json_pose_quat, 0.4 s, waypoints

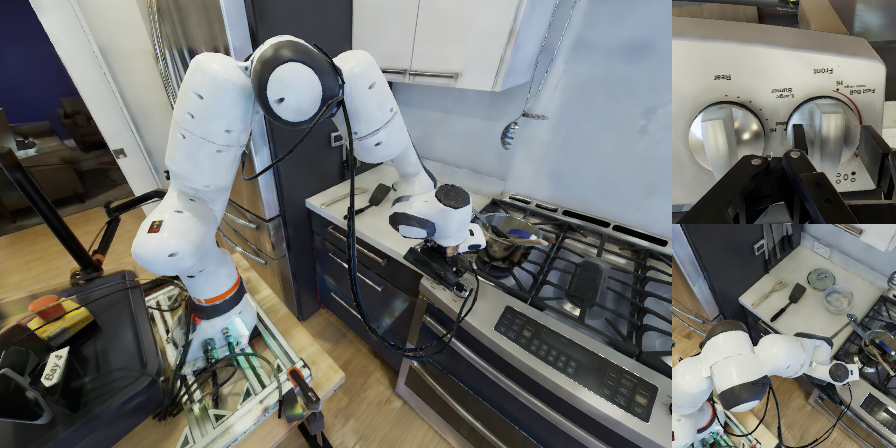R 556 -286 45, 33 5 -94, -1 100 4, 39. Camera -38 -511 634, 51 63 -58, 77 -64 -2
{"arm": {"position": [0.556, -0.286, 0.045], "rotation": [0.169, -0.003, 0.985, 0.023], "gripper": 0.039}}

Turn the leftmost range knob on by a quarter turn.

{"arm": {"position": [0.557, -0.289, 0.045], "rotation": [0.182, -0.007, 0.983, 0.013]}}
